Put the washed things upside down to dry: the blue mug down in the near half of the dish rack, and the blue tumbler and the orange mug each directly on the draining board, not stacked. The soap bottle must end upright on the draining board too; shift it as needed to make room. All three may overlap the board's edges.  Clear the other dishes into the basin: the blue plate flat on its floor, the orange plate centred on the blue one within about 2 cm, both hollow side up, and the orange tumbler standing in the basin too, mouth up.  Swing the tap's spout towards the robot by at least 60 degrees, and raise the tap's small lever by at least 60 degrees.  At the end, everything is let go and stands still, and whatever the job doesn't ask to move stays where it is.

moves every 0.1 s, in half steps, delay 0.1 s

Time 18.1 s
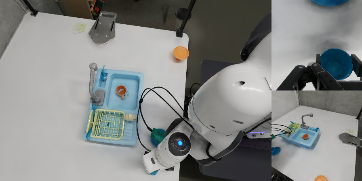C572 R525696220489595469591498460057e567542274

R483522496
R484520496
R484518498
R488516497
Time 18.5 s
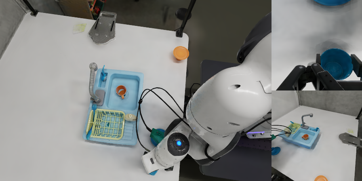C572 R524697220488594469592499460057e567543273

R493512496
R497508497
hold
hold
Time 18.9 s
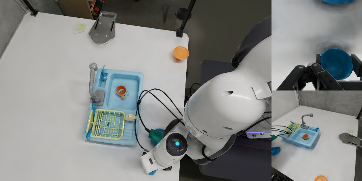C572 R523699219487594469592499461057e565545272

R501496502
R502496500
R502496500
R502496500
R502496500
R502496500
R502496500
R502496500
R502496500500502500514
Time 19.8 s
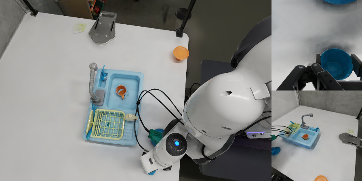C572 R523699219487594469592499461057e565545272

R502496500500502500505
R502496500500502500505
R503496503
R503496503
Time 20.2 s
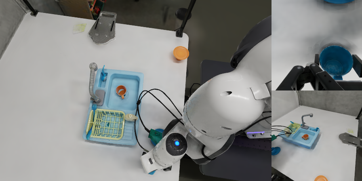C572 R523699219487594469592499460061e565545272

R503496503
R503498503
hold
hold
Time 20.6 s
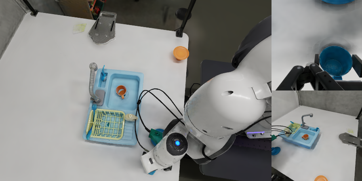C572 R523699219487594469592499460061e566545271

hold
R499500498509500496500
R499498498517500492500
R499498498533500485500
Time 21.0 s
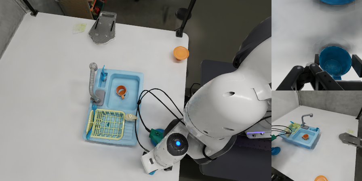C572 R524699219488595470592499461061e567543269

R494496499544500482500
R489494493550500480500
R486492490553502478500
R488496491553502478500
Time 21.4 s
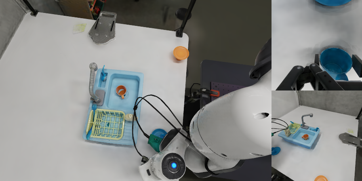C572 R524698219497600492592500461061e570539262

R488500491553502476500
R490506491553502476500
R490510491554502474500
R490518489552502474500
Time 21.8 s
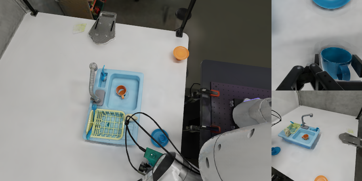C572 R523694218508597524592502461061e573540250

R493528488552504474500
R493536486550504471500
R493542486550504471500
R495542486550504471500
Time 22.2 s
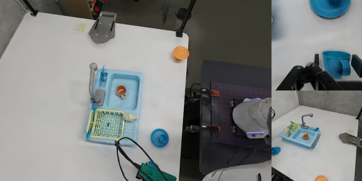C572 R522693218516587546592503462061e573547241

R495544486551504470500
R497544487551506470500
R500544485551506470500
R501544488535506474500
